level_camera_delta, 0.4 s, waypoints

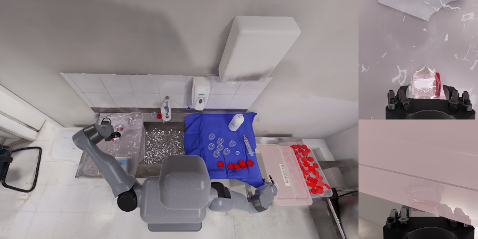R 828 1564 154, 29 92 27, 29 18 -94, 51. L -533 1248 484, -12 98 14, -97 -8 -22, 68. Camera 1637, 2 88 47, 100 -2 0

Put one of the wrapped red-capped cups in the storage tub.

R500509502500500500497 L500503500500500500501
